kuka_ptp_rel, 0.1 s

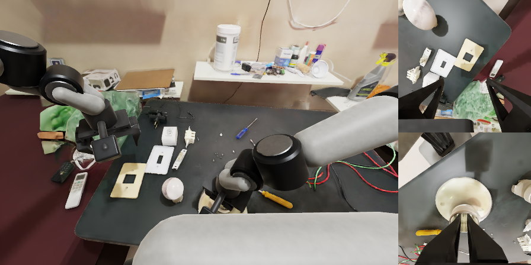R joints -86 40 -107 -143 -12 41 -56, 232 -9 54, 0 0 -100, 57 82 0, 12. L joints -104 77 -102 -106 -15 -44 -60, 339 271 155, 0 1 -100, -42 91 1, 88. Torso joints 480. Base. Camera 66 60 487, 70 -1 -71, -1 -100 0

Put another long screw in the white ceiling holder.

R: PTP_REL {A1 -0.57, A2 0.51, A3 0.11, A4 -0.41, A5 0.26, A6 -0.22, A7 -0.10}
L: GRIP(89.2)
